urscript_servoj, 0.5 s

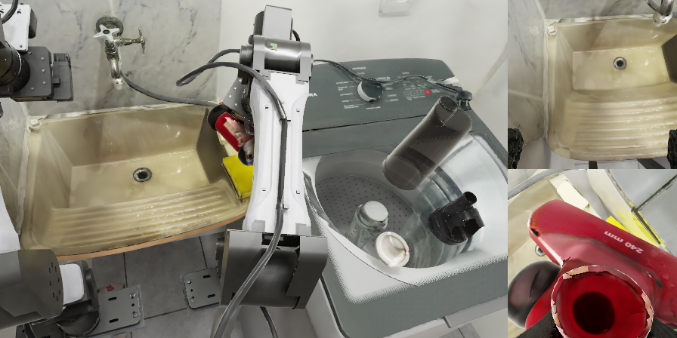R joints -17 57 74 -75 -2 24, 211 -205 462, 51 -13 -85, -60 -76 -24, 33. L joints 3 67 94 -81 5 5, 249 144 530, 58 -5 -81, -8 -100 0, 94. Camera -249 1 921, 57 -29 -77, -29 -95 14
servoj([-0.3047, 0.9888, 1.2849, -1.3145, -0.0266, 0.4238]) # right
rq_move(166) # right
servoj([0.0489, 1.1647, 1.6384, -1.4197, 0.0796, 0.0909]) # left
rq_move(0) # left

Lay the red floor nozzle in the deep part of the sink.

servoj([0.0714, 1.0635, 1.2869, -1.1844, 0.1961, 0.7757]) # right
rq_move(255) # right
